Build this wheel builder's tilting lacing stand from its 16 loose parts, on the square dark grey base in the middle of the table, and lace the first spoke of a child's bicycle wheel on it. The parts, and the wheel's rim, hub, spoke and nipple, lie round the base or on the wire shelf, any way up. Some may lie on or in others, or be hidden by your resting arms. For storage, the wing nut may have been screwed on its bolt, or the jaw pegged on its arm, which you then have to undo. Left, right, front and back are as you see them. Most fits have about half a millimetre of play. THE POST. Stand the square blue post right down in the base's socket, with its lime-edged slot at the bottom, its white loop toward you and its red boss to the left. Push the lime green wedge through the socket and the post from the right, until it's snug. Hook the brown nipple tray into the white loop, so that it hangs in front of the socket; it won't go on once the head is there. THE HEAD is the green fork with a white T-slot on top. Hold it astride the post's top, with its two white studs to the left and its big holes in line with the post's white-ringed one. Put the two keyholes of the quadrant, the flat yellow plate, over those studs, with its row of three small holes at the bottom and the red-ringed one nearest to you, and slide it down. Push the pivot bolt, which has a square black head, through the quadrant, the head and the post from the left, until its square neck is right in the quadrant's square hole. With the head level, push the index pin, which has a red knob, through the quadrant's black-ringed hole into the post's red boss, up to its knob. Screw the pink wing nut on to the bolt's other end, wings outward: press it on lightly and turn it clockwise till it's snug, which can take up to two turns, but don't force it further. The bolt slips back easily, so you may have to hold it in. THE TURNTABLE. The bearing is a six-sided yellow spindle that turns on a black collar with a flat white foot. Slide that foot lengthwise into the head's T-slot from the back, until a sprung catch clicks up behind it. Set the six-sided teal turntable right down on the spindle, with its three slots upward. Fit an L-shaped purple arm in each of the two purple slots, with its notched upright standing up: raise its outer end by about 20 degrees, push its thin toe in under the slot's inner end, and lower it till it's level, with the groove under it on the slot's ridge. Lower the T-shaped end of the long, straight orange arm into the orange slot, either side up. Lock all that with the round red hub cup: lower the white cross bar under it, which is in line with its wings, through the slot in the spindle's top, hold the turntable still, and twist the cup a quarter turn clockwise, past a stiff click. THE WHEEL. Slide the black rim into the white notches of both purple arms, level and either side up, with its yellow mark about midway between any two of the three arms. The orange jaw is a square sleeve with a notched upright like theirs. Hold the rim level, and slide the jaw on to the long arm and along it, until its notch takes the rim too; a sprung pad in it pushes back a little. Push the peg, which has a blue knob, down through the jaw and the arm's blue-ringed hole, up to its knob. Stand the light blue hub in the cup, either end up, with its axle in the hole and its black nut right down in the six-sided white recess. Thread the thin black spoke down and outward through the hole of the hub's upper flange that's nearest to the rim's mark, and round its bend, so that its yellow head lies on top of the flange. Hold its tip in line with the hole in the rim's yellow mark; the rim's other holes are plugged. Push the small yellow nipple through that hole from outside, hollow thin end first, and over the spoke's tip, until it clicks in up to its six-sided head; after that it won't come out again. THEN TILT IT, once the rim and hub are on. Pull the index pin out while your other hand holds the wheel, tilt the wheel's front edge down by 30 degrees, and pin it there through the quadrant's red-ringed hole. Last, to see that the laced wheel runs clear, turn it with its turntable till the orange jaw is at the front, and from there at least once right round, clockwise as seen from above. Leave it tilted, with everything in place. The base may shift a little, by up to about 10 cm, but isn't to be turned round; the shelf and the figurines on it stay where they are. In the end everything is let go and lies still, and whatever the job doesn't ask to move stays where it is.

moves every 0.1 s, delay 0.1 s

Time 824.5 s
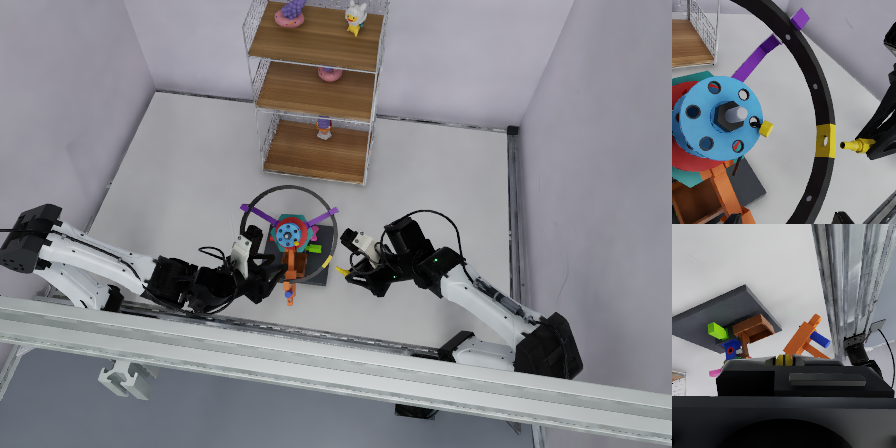C557 R507760385427566518458477412015 L472746387572534560569474432041

L507499503519505526500
L506498503519505526500
L505498504519505526500
L503498504519505525500
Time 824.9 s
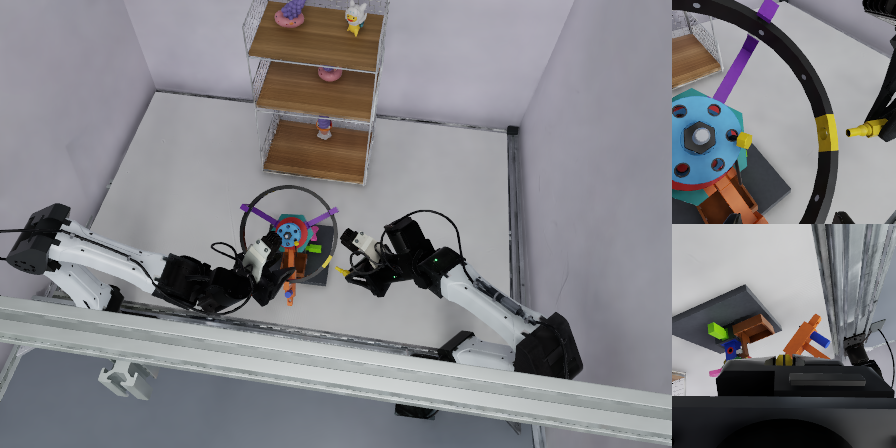C557 R507760385427566518458477412015 L476746386568541561567499426041

L502498505519505525500
L502498505518505526500
L502496505518506526500
L502496505518506526500
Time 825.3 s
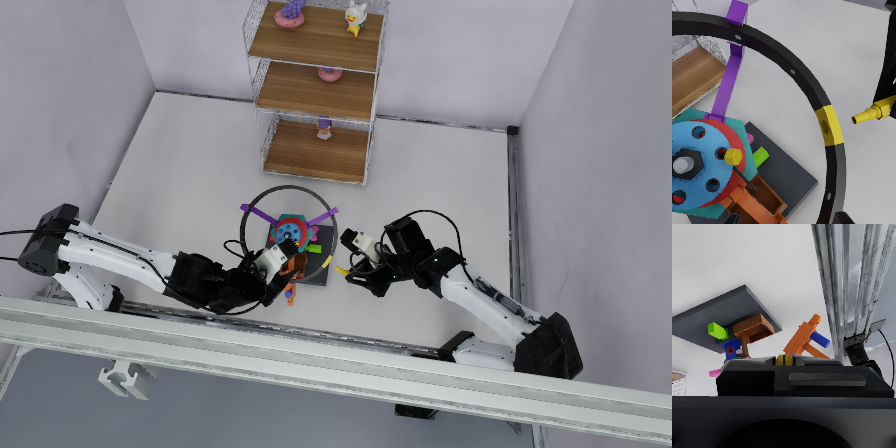C557 R507760385427566518458477412015 L478746386562546563560524424041

L500497505518506526500
L499497506518507526500
L499497506518507526500
L498496506517507526500
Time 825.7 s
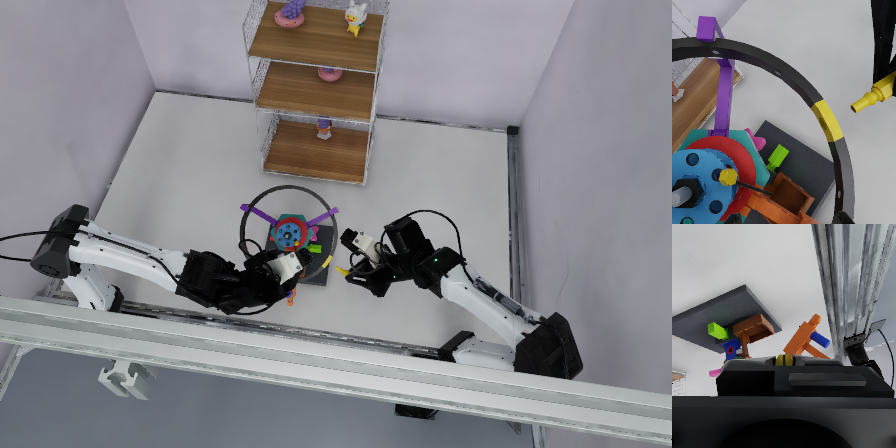C557 R507760385427566518458477412015 L480746387556551565546546424041

L499495506517507526500
L498495506517507526500
L497497506517508526500
L496498506516508527500
